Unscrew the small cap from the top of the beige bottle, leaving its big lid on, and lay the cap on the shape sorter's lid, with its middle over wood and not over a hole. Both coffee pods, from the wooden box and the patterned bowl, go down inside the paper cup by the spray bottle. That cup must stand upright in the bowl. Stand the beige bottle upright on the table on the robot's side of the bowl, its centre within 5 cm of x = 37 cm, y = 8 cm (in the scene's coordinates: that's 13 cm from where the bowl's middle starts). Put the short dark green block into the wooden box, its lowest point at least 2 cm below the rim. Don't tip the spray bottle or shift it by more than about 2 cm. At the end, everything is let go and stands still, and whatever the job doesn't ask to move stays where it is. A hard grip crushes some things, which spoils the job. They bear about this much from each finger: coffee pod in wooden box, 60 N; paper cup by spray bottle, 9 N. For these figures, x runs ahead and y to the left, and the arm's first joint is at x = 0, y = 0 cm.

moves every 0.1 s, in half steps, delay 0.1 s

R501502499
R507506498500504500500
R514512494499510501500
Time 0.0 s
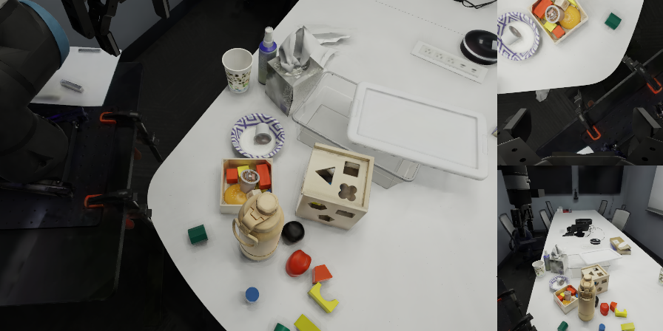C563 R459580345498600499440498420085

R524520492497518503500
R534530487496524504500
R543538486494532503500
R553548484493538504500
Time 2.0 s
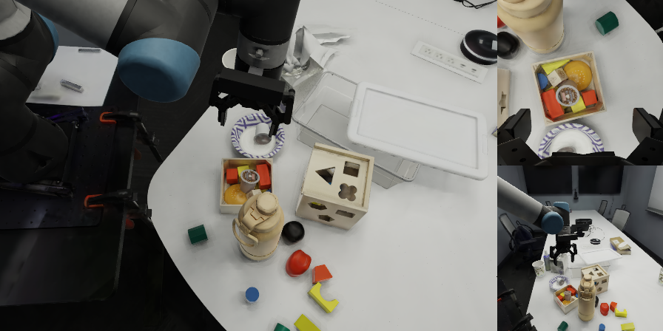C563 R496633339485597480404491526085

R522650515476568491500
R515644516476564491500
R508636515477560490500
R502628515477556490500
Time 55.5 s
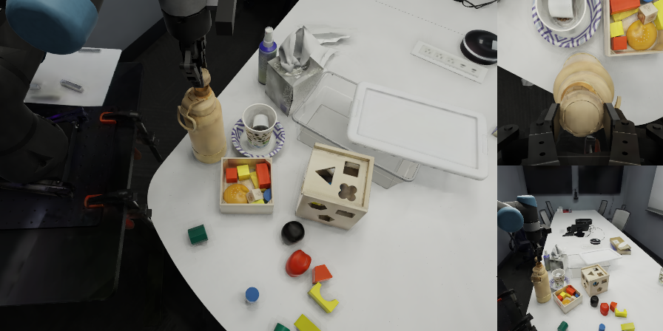C563 R472624367500600500496500400036

R588514461500454500490
R600520454500446500490
R613526446500440500490
R620532439500436500490
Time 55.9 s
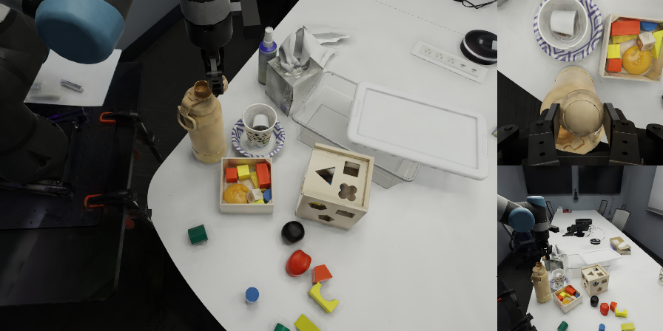C563 R482625363500600500514500401036

R626540432500430500490
R630546425499428501490
R632554420499426501490
R631562415500424500490
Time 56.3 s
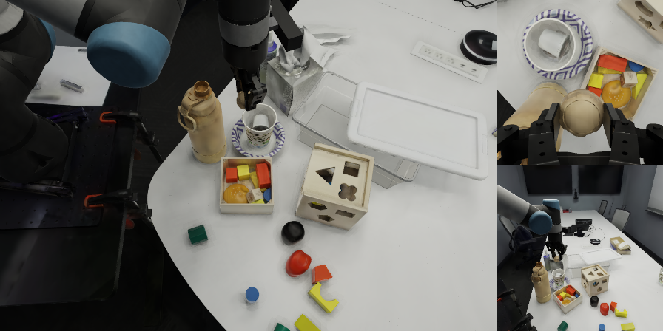C563 R497629356500600500542500409036

R628568412500424500490
R624574408500424500490
R617578407500426500490
R610582408500428500490
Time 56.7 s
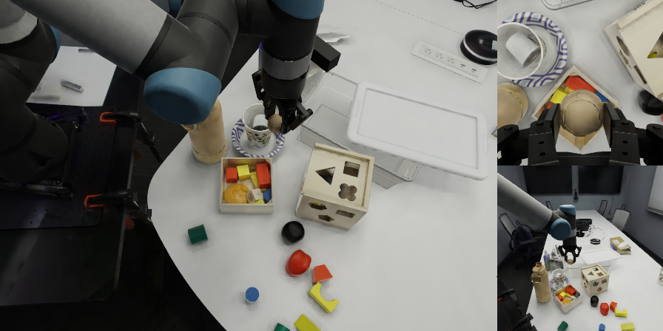C563 R512637346500600500568500427036

R600582410500432500490
R590582415500438500490
R579578421500442500490
R567572428500450500490
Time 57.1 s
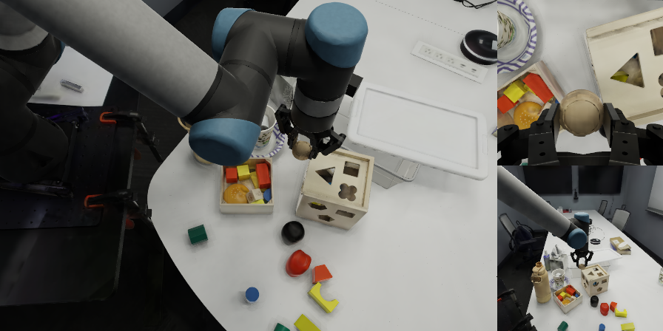C563 R525646336500600500586500449036

R554564439500456500490
R542554449500466500490
R530540462500476500490
R518528475500484500490
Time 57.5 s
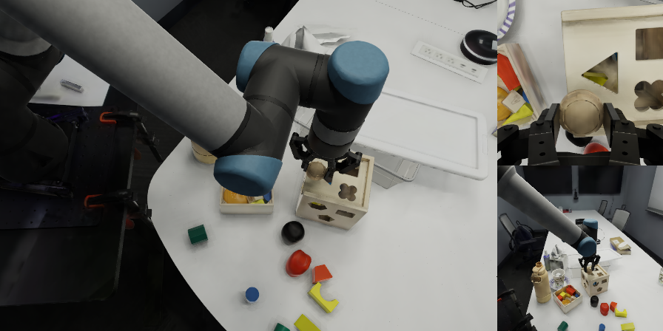C563 R532653328500600500594500466036

R509518484499492501490
R505512491
R503508494
R500506494
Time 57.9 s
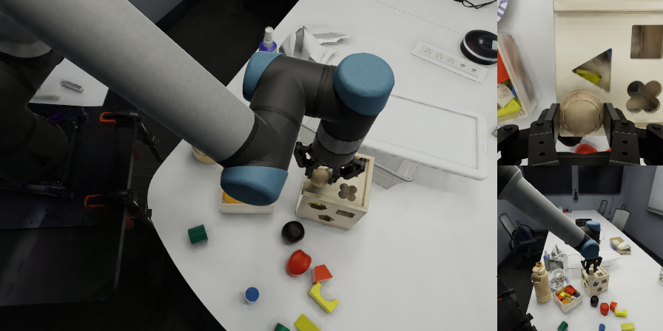C563 R534655326500600500596500471036

R498506496
R499504499
hold
hold
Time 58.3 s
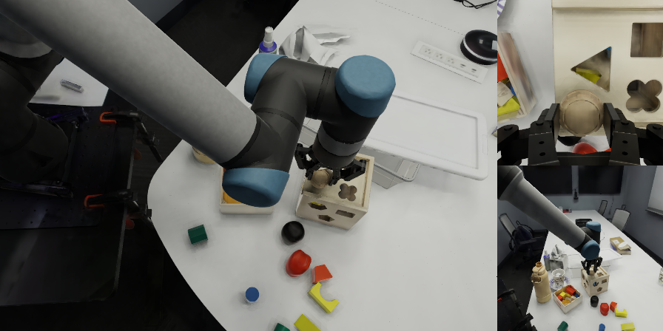C563 R534656326500600500596500471036

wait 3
R500512500
R500538497
R500550497501498499490
R498546496
R499534499
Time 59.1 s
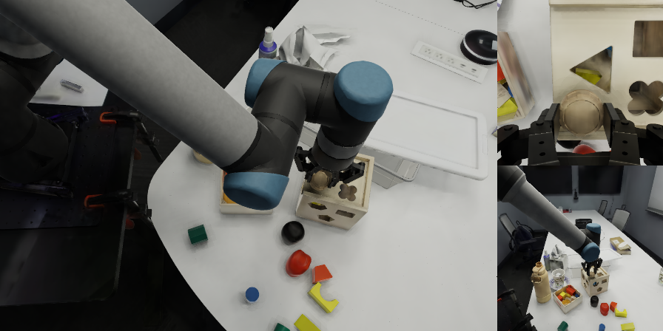C563 R534659325500600500596500471036

R497522500
R497512500
R497508500
R499504501
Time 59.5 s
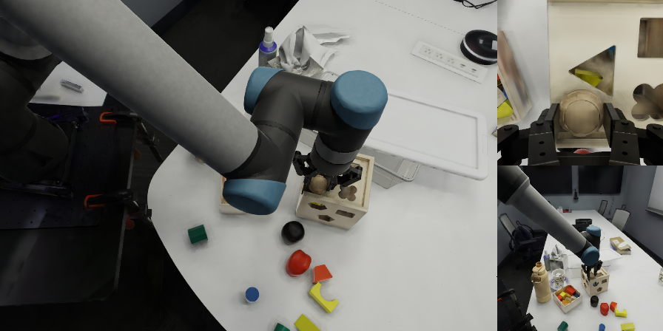C563 R534662325500600500596500472036

hold
hold
hold
hold
R500498500500500500530
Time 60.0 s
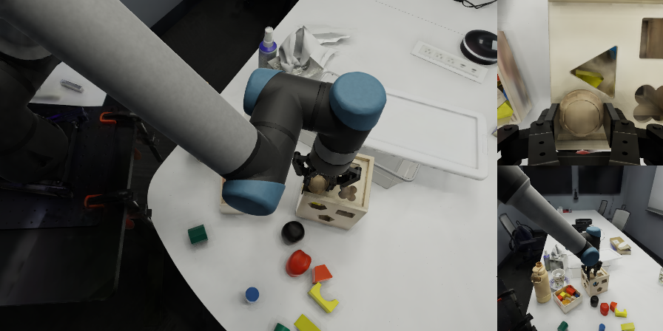C563 R534663325500600500596500472036

R500498500500500500530
R500498500500500500530
R500496500500500500530
R500484500500500500528
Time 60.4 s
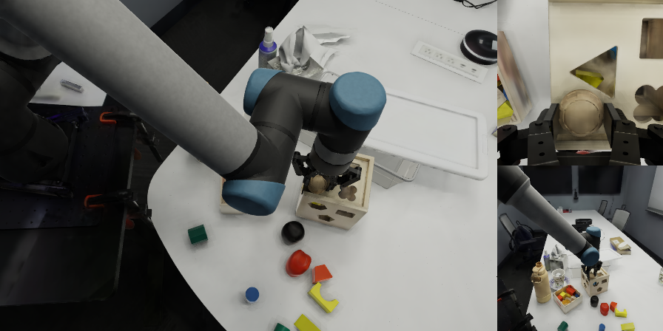C563 R534663325500600500596500472045

R500472500500500500513
R501460499
R501452499
R504450498
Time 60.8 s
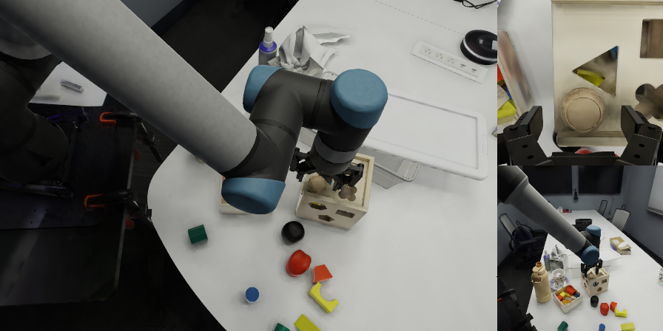C563 R533661326500600500596501472066

R504460498
R504470498
R504480498
R504486498
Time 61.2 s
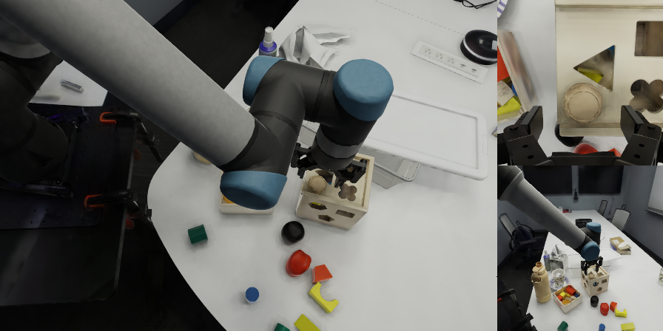C563 R533657325499600500596501472066

R504492498
R504496498
hold
hold
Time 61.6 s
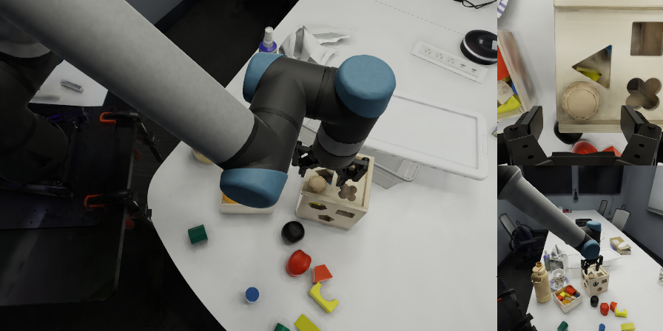C563 R534655325500600500596500472066

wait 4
R497504500
R497504500
R497504500
R487508493499504501500
R461522472499516501500
R422542443499534501500
R372562414500554500500
R322576395500574500500
